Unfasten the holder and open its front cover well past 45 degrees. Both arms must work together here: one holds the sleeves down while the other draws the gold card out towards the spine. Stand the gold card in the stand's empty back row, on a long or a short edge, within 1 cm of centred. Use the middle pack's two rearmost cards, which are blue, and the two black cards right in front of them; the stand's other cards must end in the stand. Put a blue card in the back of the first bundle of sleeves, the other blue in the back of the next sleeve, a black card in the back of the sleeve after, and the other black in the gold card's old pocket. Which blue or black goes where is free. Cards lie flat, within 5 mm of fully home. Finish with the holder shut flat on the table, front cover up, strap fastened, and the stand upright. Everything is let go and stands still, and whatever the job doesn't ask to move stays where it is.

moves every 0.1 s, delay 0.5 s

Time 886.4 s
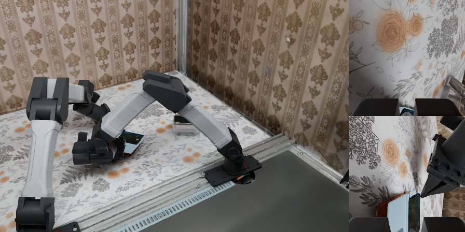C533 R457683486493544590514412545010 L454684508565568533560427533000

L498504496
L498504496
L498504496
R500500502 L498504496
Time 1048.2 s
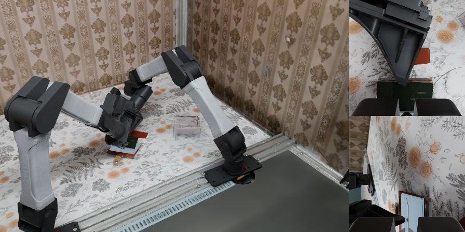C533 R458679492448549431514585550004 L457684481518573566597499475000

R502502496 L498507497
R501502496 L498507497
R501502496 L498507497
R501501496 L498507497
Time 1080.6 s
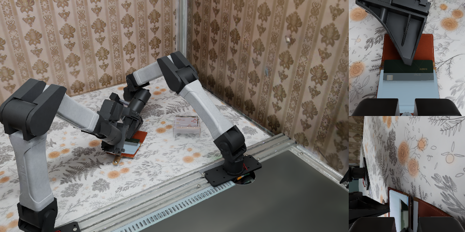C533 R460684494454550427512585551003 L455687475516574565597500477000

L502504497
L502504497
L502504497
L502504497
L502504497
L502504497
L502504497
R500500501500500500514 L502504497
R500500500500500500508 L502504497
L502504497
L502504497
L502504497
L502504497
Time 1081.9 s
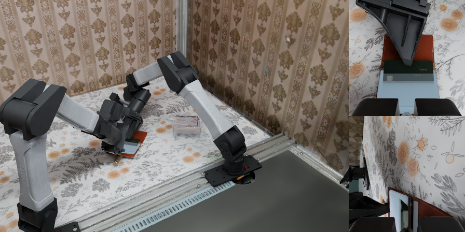C533 R460684494454550427512585551006 L455687475516574566597500477000

L502504497
L502504497
L502504497
L502504497
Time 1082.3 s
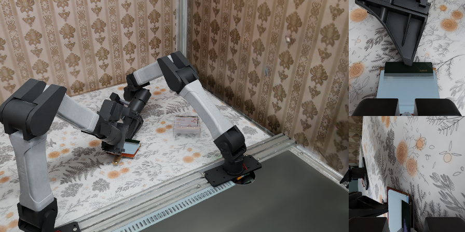C533 R460685494454551427512585551011 L455687475516574566597500477000

R500500501 L502504497
R500499503 L502504497
R500499504 L502504497
R501500505 L502504497
R503502505 L502504497
R504504505 L502504497
R504506505498501498500 L502504497
R504508505497500498500 L502504497
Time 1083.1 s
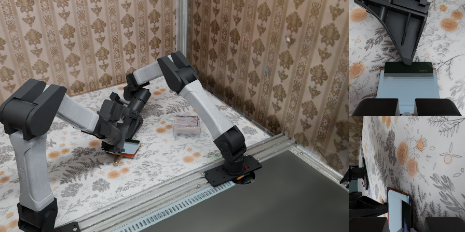C533 R460684495454551427511585552011 L455687475516574566597500477000

R504507503505501496495 L502504497
R504507502513502495495 L502504497
R506502499519502492496 L502504497
R508489496521503490500 L502504497
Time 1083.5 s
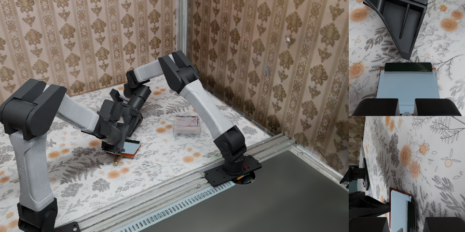C533 R460682496453551428510584553011 L455687475516574566597500477000

R505486496524503491500 L502504497
R506490494523503490500 L502504497
R508498494523504488508 L502504497
R509504496523505488500 L502504497
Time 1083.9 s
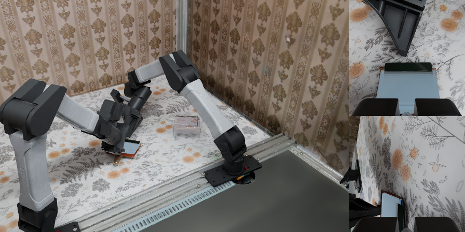C533 R459686499451556433510580560000 L455687475516574566597500477000

R509506498524506488500 L502504497
R509505499524506489500 L502504497
R508504500525506489500 L502504497
R509504501525506490500 L502504497
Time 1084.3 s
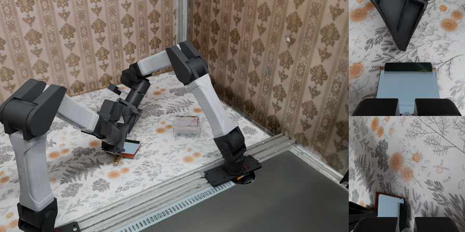C533 R459681500451573452513561578000 L455687475516574566597500477000

R509503501518505492500 L502504497
R511503501510504493500 L502504497
R510502501505504495500 L502504497
R508502499503503496500 L502504497
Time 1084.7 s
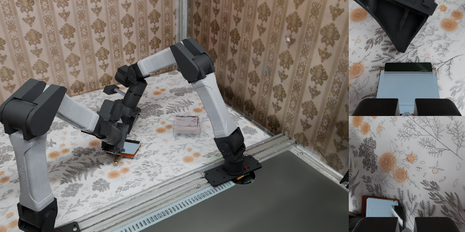C533 R458682500455585473518538591000 L455687475516574566597500477000

R507501497502502497500 L502504497
R507501497 L502504497
R505500496 L502504497
R502498497 L502504497
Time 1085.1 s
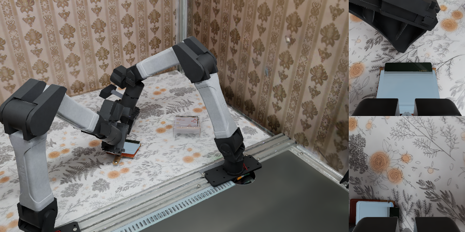C533 R458683501459590489522521595000 L455687475516574566597500477000

R500498497 L502504497
R499499498 L502504497
L502504497
L502504497
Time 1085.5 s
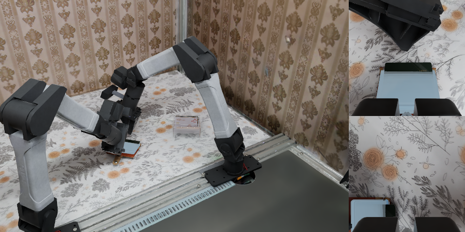C533 R460683501461592492524519595000 L455687475516574566597500477000

L502504497
R500503499 L502504497
R500504498 L502504497
R500506497 L502504497
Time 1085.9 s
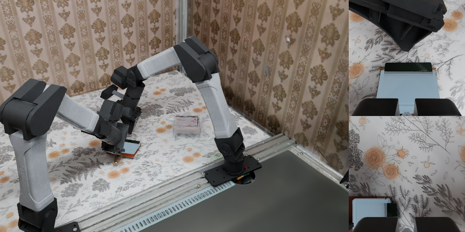C533 R460683500461592493525518595000 L455687475516574566597500477000

R499506497 L502504497
R499506497 L502504497
R499506498 L502504497
R499506498 L502504497
R500506499 L502504497
R500506499 L502504497
R500506500 L502504497
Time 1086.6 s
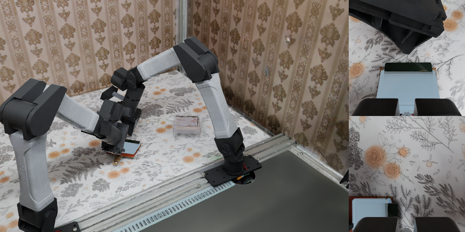C533 R460684500461592492524518595000 L455687475516574566597500477000

R500505500 L502504497
R500505500 L502504497
R500505500 L502504497
R500505500 L502504497
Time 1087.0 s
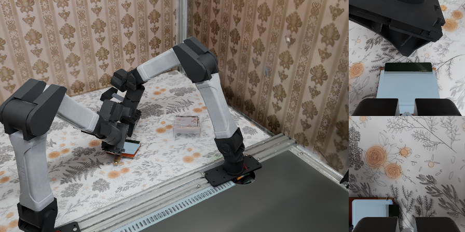C533 R460685499461592492524518595000 L455687475516574566597500477000

R500504500 L502504497
R500504500 L502504497
R500504499 L502504497
R500504499 L502504497
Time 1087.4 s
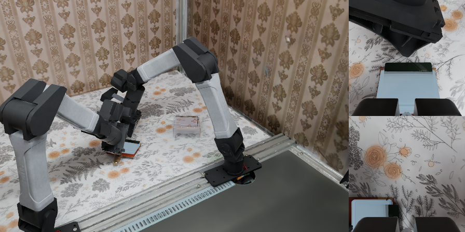C533 R460685499461592493524518595000 L455687475516574566597500477000

R501504500 L502504497
R501504500 L502504497
R501504500 L502504497
R501504500 L502504497
R501504500 L502504497
R501505500 L502504497
R501504499 L502504497
R501504499 L502504497
R501503498499500499500 L502504497
R501503498 L502504497
R500503497 L502504497
